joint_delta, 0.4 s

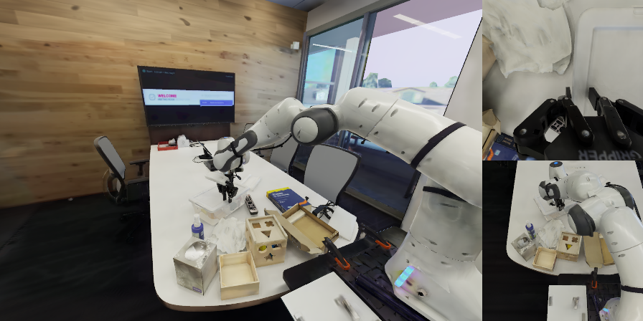R joints 27 66 -6 -65 6 129 82, 687 294 126, -3 -1 -100, 88 47 -3, 36. Camera -106 577 656, 86 -39 -34, -41 -91 2

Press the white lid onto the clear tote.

R501496500490505517498499
